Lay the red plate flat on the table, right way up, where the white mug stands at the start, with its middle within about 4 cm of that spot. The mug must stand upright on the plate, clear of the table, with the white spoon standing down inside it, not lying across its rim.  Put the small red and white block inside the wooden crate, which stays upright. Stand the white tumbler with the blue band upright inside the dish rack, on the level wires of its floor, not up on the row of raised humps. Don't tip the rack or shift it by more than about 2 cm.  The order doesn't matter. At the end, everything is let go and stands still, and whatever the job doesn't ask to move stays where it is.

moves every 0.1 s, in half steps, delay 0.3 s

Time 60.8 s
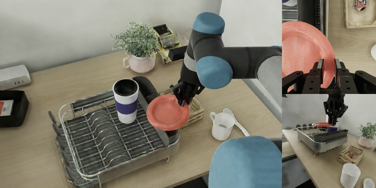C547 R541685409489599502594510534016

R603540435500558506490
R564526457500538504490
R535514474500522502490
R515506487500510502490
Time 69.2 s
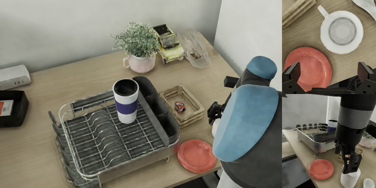C547 R571715411484598509598517493085

R521504559549434482500
R519502551545440482500
R516498539537452484500
R509498526525468489500
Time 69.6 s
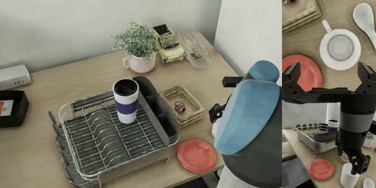C547 R573716417484597520598513515085

R505498514516480493500
R502500506508490496500
R500500502504496498500
hold
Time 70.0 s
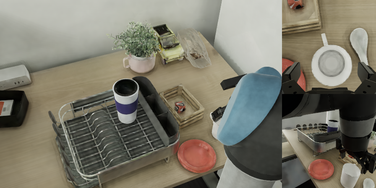C547 R575716423485593533593501538085

hold
hold
hold
hold
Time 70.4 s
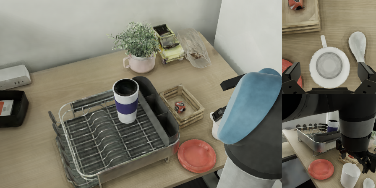C547 R576716423485593534592500539085

R500512502500492500500
R500522504500486500500
R500530504500482500500
R500536504500482500500
R500540504500488500500
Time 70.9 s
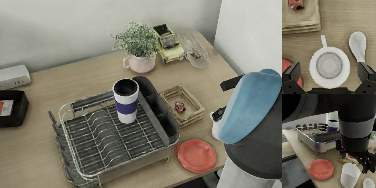C547 R576716423485593534591500541085

R500542504500492500500
R502544502
R502544502
R502540500
